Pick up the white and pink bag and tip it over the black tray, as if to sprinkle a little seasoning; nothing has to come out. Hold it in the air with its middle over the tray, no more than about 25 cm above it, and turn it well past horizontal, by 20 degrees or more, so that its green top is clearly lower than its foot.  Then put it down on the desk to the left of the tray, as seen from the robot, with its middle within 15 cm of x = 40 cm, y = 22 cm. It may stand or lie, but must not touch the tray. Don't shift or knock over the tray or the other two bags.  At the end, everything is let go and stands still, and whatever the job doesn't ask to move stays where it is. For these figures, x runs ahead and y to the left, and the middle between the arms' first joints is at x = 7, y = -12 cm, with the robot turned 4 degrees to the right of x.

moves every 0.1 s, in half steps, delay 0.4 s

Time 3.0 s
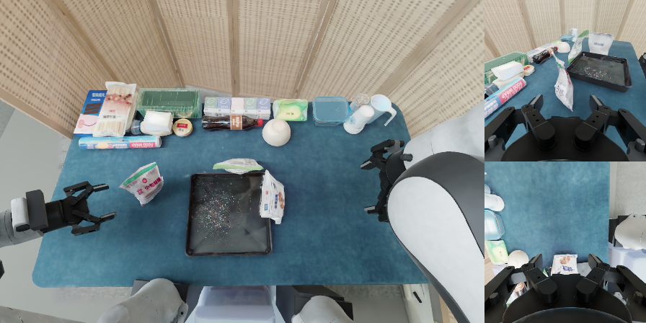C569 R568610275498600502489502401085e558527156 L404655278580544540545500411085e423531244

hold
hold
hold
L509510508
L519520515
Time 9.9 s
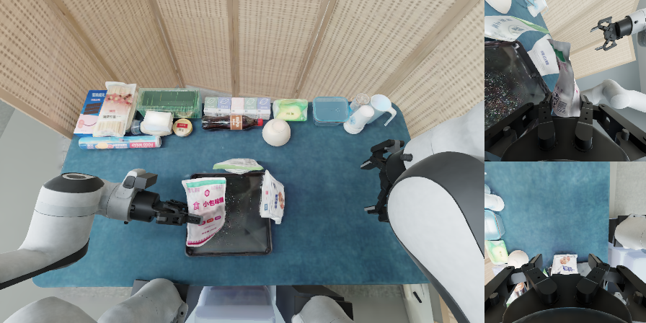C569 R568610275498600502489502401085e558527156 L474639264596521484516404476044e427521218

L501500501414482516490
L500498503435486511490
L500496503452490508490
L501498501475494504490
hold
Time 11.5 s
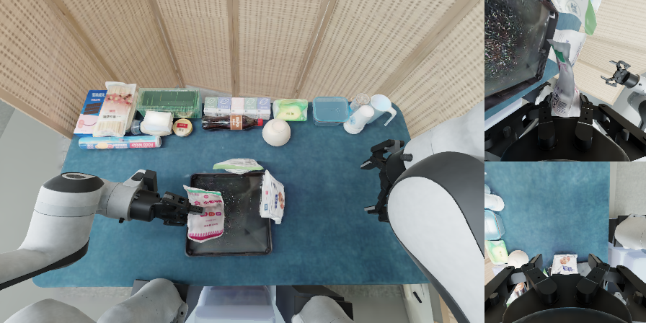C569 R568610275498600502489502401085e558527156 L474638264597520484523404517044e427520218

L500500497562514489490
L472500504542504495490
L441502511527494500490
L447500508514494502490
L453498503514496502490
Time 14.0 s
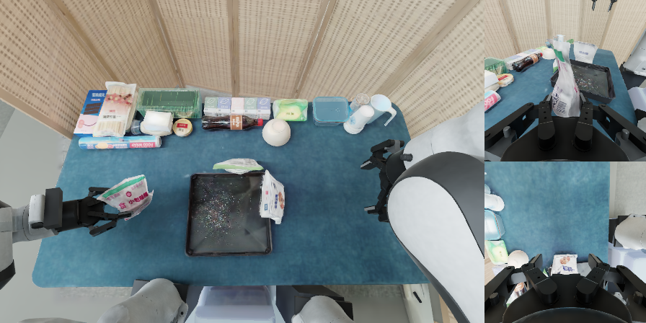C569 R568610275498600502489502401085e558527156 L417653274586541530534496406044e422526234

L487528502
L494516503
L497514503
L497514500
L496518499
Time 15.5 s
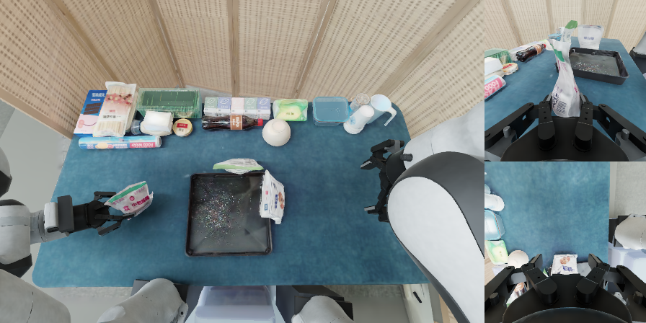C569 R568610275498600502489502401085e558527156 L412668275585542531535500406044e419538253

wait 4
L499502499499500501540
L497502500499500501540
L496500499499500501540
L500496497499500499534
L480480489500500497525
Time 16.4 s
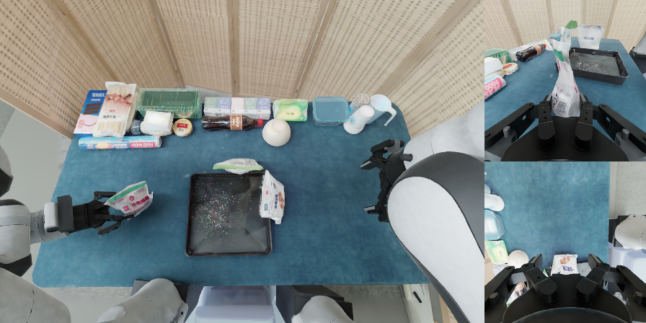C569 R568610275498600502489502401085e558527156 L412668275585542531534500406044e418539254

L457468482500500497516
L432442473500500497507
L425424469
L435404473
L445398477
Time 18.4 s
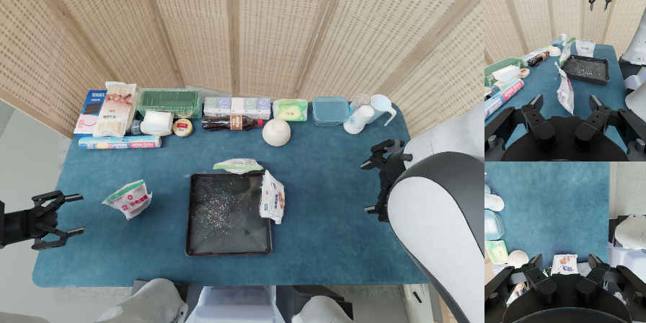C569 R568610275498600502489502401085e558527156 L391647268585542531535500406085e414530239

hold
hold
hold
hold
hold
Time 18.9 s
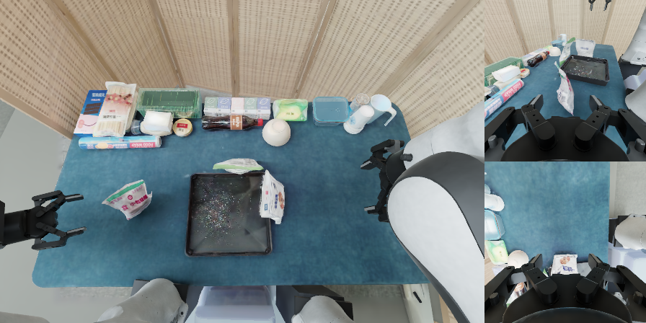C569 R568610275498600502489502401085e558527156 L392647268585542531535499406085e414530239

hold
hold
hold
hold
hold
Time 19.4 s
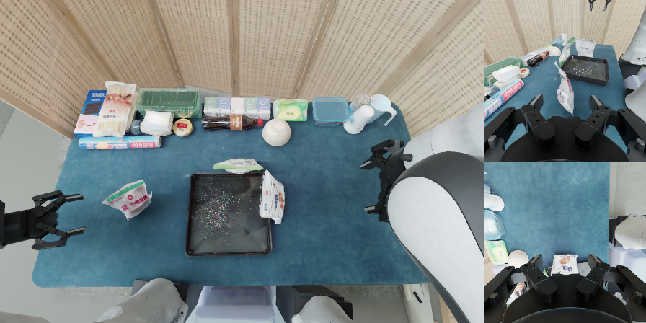C569 R568610275498600502489502401085e558527156 L392647267585542531535499406085e414530239

done
